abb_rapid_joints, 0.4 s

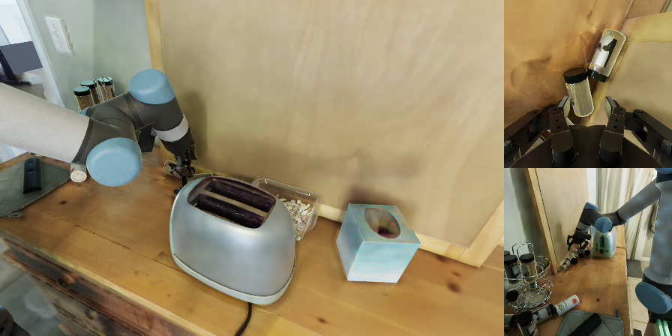R joints -218 -87 122 -143 -73 -151, 529 -147 91, 41 6 -91, 81 43 39, 51. Camera 35 -561 526, 75 34 -57, 44 -90 5
MoveAbsJ [-217.8,-86.7,122.5,-143.1,-72.6,-151.2], vmax, fine, tool0;
g_MoveTo 50.8;

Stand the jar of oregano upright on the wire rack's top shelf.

MoveAbsJ [-215.6,-83.3,122.1,-146.7,-78.6,-160.4], vmax, fine, tool0;
g_MoveTo 51.1;
